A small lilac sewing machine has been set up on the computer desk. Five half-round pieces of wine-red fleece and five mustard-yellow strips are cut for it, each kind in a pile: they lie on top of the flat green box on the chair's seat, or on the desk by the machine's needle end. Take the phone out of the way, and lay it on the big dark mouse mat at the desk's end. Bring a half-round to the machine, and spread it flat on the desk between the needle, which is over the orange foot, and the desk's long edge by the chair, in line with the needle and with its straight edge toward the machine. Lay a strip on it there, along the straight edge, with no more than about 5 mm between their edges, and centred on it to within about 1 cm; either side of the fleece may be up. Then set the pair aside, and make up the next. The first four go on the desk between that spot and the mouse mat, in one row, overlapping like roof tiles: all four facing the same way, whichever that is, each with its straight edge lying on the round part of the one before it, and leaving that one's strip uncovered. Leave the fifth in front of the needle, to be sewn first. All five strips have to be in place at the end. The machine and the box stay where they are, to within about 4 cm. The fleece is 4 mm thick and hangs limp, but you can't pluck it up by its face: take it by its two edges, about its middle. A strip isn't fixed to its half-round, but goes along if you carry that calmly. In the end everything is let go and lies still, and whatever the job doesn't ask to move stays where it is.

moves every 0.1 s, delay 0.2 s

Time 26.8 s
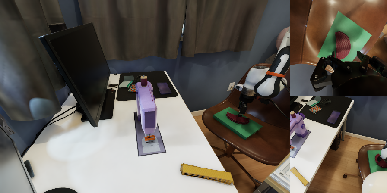C533 R667660423502600498449499414089e673493388

R503522504503494502500
R501520507503495502500
R500519509503495501500
R500519509503496501500
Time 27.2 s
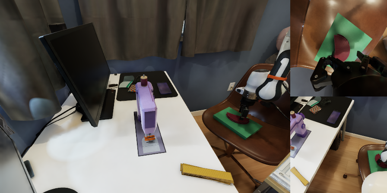C533 R668664421501600497452498412089e674496389

R500519509503496501500
R500520509503496501500
R499518509503496501500
R499515509503496501500
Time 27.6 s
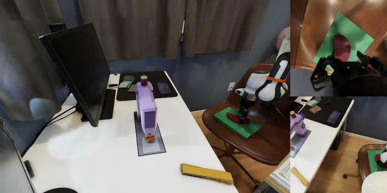C533 R669666421501600497452498412089e674498390

R499512509503496501500
R499510508503496501500
R499509508503496501500
R499509508503496501500
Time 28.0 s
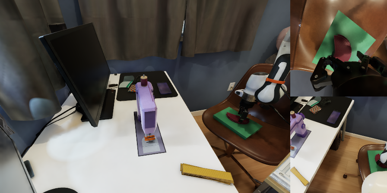C533 R669668422501600498452498412089e674501390

R499509506502497500500
R499507504
R499504503
R500501502
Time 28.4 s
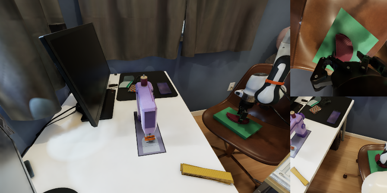C533 R668670423500600499455500411089e674502391

hold
R501498500
R501498499
R500498499
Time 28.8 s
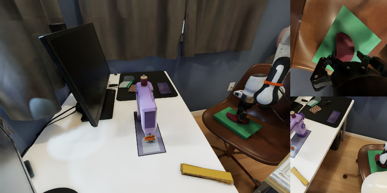C533 R668671424501600500456500410089e673503391

R500498499
R500498499
R500498499
R499498498
R499498498
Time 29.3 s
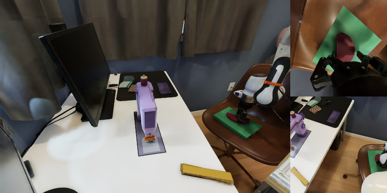C533 R669671424501600500455500411089e673503391

R499498498
R499498498
R499498498
R499498498
R499498499
R499498499
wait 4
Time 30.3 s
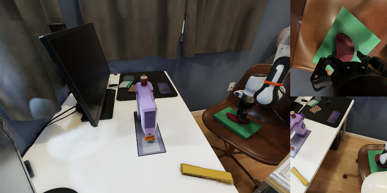C533 R669670423501600500455500411089e673503391

hold
hold
hold
R500501501
R500501500
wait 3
R500501500500500500472
R500501500500500500472
R500501500500500500475
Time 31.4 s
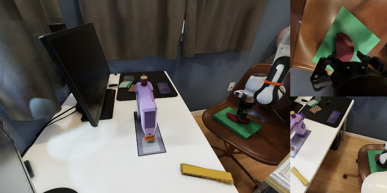C533 R668670423500600500455500411085e673503391

R500501500500500500486
R500501500500500500491
R500501500500500500492
R500501500500500500492
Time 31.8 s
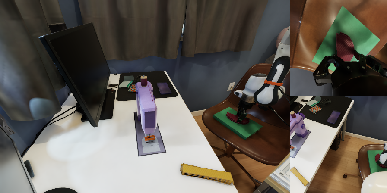C533 R668670423500600500455500411069e673502391

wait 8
R500491500
R500480500
R498462499500499500490
R497445498
R488430490500494500490
R481422481499489500490
R468424468498484499490
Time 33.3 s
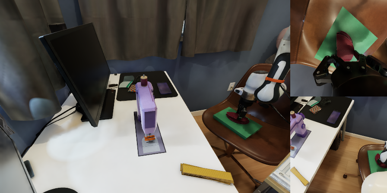C533 R666661425499600501456501410069e672494388

R459429460498481499490
R453436455498478498490
R451440454499477497490
R451442455499477497490
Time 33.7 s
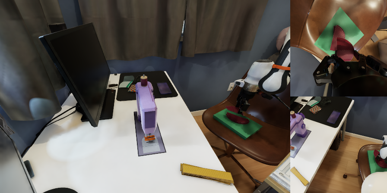C533 R654643418497600501472500404069e668478381

R452442457500477497490
R454442459500477497490
R457442460501477497490
R459443462501477497490
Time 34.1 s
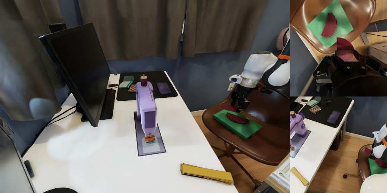C533 R635630405497600499495499400069e661464371

R461444463501478497490
R466448466502478496490
R471452469502478496490
R476459473502478496490
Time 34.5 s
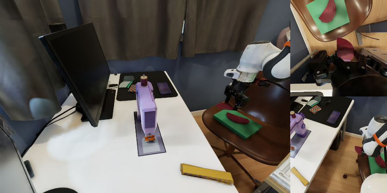C533 R618616394497600498518499402069e658453358

R480464477502478496490
R481469479503478497490
R480472481503478497490
R479475481503478497490
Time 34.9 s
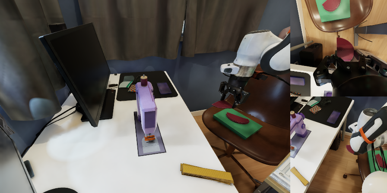C533 R606605385497600498540499408069e654446344

R477477482503478497490
R475480482503478497490
R473482482503478497490
R470485481503478497490
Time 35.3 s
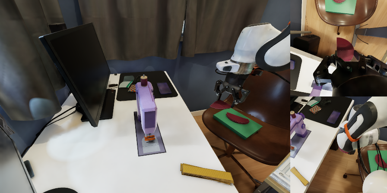C533 R596600377497600498560500420069e649443334

R466486481503478497490
R462488482502478498490
R460489483502477499490
R459492483502477499490
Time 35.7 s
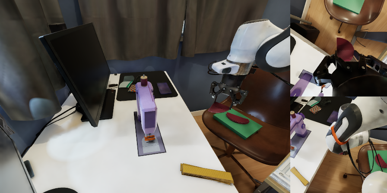C533 R587597369499600499576500435069e646442328

R457495482501477499490
R455498480500479499490
R454499479499480500490
R453500480498481500490
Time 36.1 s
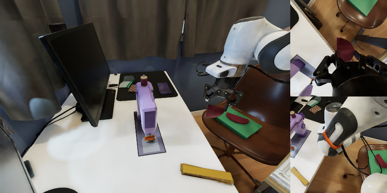C533 R575595361500600501592501460069e645443331

R454501480498481500490
R453501481499482499490
R453501481499482499490
R453502481500482499490
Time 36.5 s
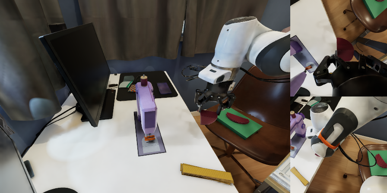C533 R564595353499600500598501479069e642446337

R453502482500481500490
R454508483500482500490
R456514485500483500490
R464527491500487499490
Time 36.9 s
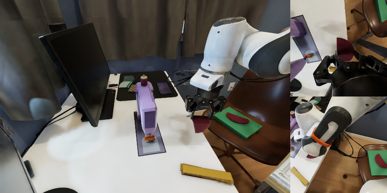C533 R552595345499600500600501500069e637450344

R472535496500490499490
R481532501500495499490
R486532505
R488527507
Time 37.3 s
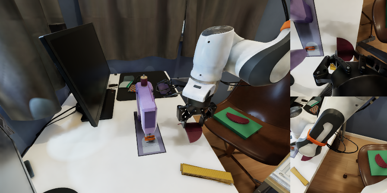C533 R545602340500600498599500514069e630456350

R489524508502502501490
R489520507503502501490
R489515506503502502490
R488512506502502503490
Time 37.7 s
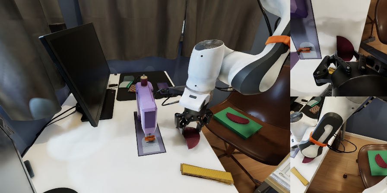C533 R545610340502600498599498515069e625462354

R489511506502502503490
R489511507502503503490
R489511506502503503490
R489512506502503503490
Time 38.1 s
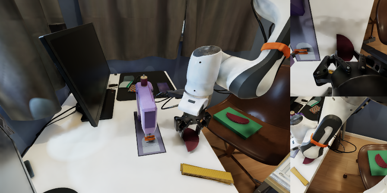C533 R545613340503600498599498516069e623464355

R489509505502503503490
R490506506502502503490
R490504506502502503490
R490502506502502503490
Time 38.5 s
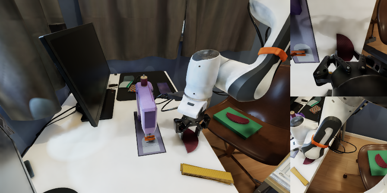C533 R545615340503600498599498515069e622466356

R490502506502503503490
R490502506502503503490
R492502505502502502490
R494501503
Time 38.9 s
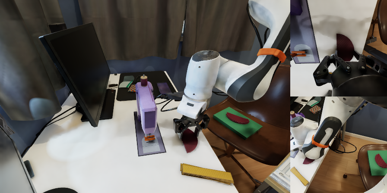C533 R543615341501600499599499514069e621466356

R497501501
hold
hold
hold
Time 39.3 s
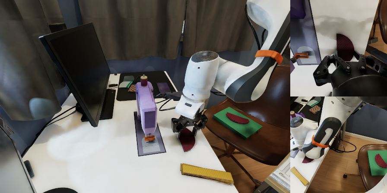C533 R542616342500600500599500513069e620467356

hold
hold
R501498500500500500520
R501498500500500500520
R501487500500500500519
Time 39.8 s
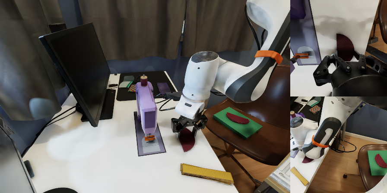C533 R542616342500600500599500513075e620467356

R501476500500500500509
R502467495500503500500
R505460490500506499500
R511465486500513498500
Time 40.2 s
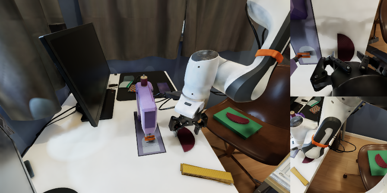C533 R539612341498600499599502511089e622464354

R517472484501519497500
R520480483501524496500
R520485482501527496500
R518488480501528496500
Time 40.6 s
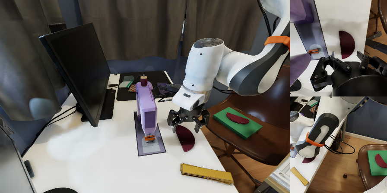C533 R539605337497600499600503496089e624460351

R516489479501528497500
R515490479501528497500
R515491481501529497500
R514492482502529498500
